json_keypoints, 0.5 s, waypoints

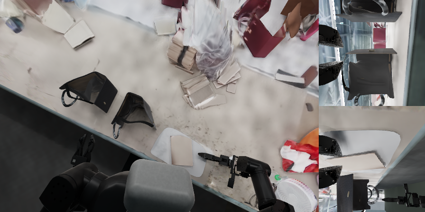R 307 -189 37, -12 93 -35, -3 35 94, 19. L 119 439 152, 97 25 0, -25 97 0, 27. Camera 159 17 1117, 29 13 -95, 43 -91 0
{"right": {"points": [321.6, -300.3, 78.9, 307.4, -195.7, 18.7, 306.2, -182.2, 54.8]}, "left": {"points": [2.5, 409.3, 151.8, 112.7, 462.4, 152.1, 124.6, 416.6, 152.3]}}

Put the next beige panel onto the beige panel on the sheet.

{"right": {"points": [359.2, -244.7, 123.6, 388.8, -148.7, 55.1, 393.6, -132.8, 90.7]}, "left": {"points": [2.6, 409.2, 151.9, 112.8, 462.5, 152.2, 124.8, 416.2, 152.3]}}
